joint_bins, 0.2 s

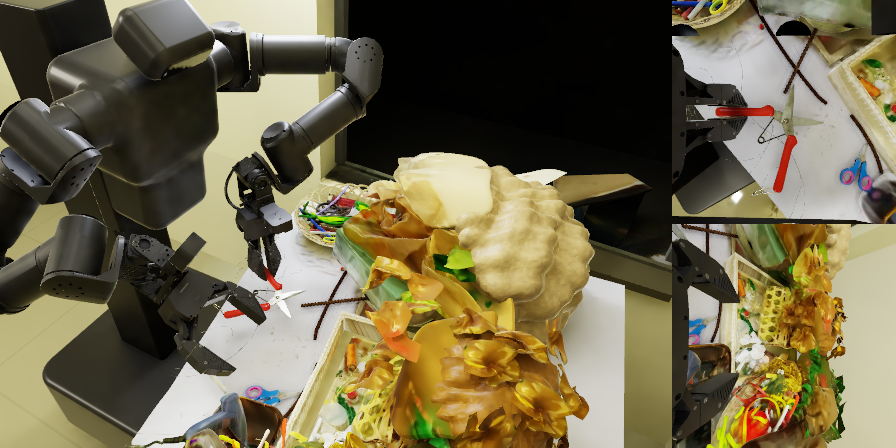R joints 31 -26 -18 -160 -57 63 -27, 376 -234 196, 81 13 -57, 16 -99 1, 108. L joints 86 148 52 -142 141 -2 68, 200 33 74, 9 -4 -99, -47 -88 -1, 15. Camera 760 -646 919, -38 68 -63, 88 48 0

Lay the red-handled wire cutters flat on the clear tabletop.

128 128 128 128 128 128 128 255 136 136 126 140 123 127 124 0
